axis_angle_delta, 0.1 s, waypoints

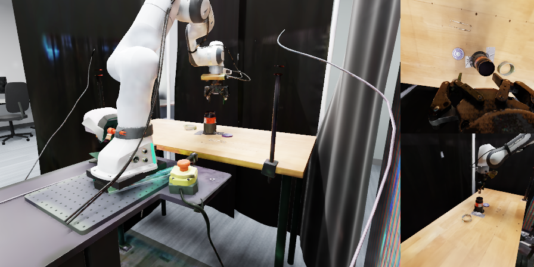R 675 73 181, 3 -1 -100, -22 97 -2, 83. Camera -517 -625 339, 80 55 -24, 57 -82 0

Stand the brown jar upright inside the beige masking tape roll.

position: -0.6 4.0 -2.8; rotation: 0.37 0.63 0.68 2.6
